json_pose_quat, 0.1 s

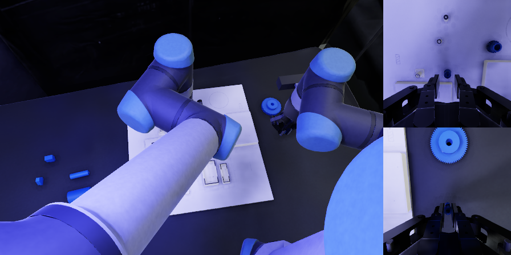R 402 -347 53, 1 0 -100, -12 -99 0, 12. L 501 -58 63, -1 0 -100, -11 -99 0, 25. Camera 146 8 748, 43 -12 -90, -26 -97 1
{"right": {"position": [0.402, -0.347, 0.053], "rotation": [0.001, -0.998, 0.060, -0.003], "gripper": 0.012}, "left": {"position": [0.501, -0.058, 0.063], "rotation": [0.001, 0.999, -0.054, -0.004], "gripper": 0.025}}

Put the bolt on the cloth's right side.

{"right": {"position": [0.400, -0.351, 0.051], "rotation": [0.002, -0.998, 0.060, -0.004], "gripper": 0.000}, "left": {"position": [0.502, -0.061, 0.061], "rotation": [-0.003, 0.998, -0.062, -0.001]}}
